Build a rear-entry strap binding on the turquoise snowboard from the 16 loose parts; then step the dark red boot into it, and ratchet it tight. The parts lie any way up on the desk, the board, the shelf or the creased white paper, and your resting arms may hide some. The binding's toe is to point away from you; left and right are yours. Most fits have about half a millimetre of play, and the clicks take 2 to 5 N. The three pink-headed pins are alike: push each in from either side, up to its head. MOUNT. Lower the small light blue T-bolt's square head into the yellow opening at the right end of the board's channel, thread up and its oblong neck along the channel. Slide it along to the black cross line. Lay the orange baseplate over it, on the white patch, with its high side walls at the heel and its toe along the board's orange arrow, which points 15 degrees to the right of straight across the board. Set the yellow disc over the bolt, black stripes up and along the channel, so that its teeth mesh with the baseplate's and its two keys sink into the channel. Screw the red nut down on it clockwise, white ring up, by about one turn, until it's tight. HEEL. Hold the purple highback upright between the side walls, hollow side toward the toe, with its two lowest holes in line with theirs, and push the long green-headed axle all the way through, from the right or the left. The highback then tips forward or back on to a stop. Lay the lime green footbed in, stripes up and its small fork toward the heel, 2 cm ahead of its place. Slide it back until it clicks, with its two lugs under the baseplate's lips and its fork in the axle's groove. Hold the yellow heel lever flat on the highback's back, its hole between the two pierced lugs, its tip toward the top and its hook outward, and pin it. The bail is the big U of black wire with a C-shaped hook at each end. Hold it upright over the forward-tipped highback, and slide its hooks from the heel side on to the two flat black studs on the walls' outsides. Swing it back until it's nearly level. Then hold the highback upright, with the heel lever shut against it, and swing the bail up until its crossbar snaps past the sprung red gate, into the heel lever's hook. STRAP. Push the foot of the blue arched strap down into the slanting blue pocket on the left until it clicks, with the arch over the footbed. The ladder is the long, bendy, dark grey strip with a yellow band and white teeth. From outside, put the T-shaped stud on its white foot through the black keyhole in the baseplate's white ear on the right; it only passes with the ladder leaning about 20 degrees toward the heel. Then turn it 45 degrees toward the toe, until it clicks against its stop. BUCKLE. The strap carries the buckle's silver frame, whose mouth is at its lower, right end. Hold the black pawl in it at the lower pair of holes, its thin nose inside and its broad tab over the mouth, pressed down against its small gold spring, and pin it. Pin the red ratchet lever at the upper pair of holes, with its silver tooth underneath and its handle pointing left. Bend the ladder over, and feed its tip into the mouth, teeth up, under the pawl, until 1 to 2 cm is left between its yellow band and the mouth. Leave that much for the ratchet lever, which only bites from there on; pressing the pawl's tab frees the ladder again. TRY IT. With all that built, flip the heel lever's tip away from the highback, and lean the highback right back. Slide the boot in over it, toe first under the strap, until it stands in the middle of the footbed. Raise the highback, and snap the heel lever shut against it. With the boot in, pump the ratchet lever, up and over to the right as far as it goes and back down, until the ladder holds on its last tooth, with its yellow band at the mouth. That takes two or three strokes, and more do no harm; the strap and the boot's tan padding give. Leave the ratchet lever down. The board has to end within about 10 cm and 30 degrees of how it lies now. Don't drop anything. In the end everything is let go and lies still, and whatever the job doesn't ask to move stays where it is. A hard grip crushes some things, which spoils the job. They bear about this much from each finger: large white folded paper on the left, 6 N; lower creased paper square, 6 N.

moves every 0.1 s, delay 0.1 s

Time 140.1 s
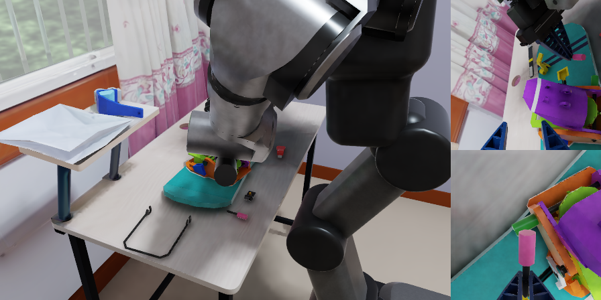C529 R514619491483596479409477465005e566534554 L500585445504528596562574475027e506515335

R467460491481539502497 L503484537506514541500
R468460491479538501496 L496487534507514542500e499534506
R468460491478537500497e510509500 L490490531508513542500e495532510
R470462492478534499496e508512498 L477497524508511543500
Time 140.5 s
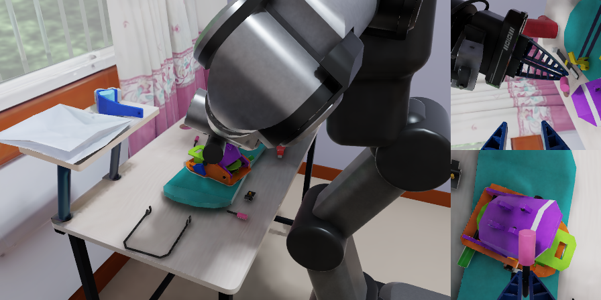C529 R500603487465588467408475530005e570533556 L500580459509523597500597477027e505527337

R472465491477531498496 L472502520508511543500
R479474493483522498496 L469505516507510541500
R485483496488514499497 L469505515507509538500
R493492497494507500496 L476504511506506528500
